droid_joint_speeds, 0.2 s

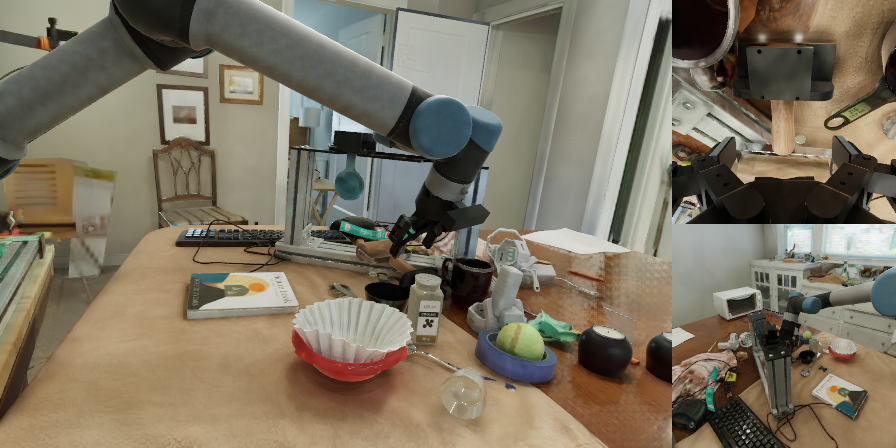R joints -189 -33 55 -100 -63 53, 801 129 90, -11 48 -87, -91 -40 -11, 85. Camera 478 -619 312, 21 95 -22, 98 -20 8

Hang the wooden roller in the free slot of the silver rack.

[0.00, 0.00, 0.01, 0.00, 0.00, 0.00, 0.05]
